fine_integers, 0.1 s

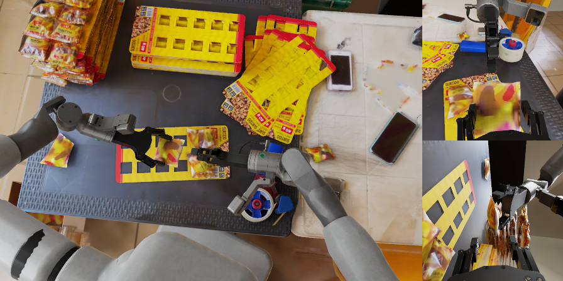R 328 139 133, -23 94 -26, -6 26 97, 46. L 302 229 118, 17 -91 -37, -97 -22 10, 68. Camera 127 7 1142, 24 11 -96, 43 -90 0
32765,13865,13260,2753,-23687,-18112,4561,30182,22884,11811,16899,-12617,10552,6841

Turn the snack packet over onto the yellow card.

32600,14840,12980,2744,-23718,-18141,4636,30321,22854,11889,16880,-12647,10572,6412
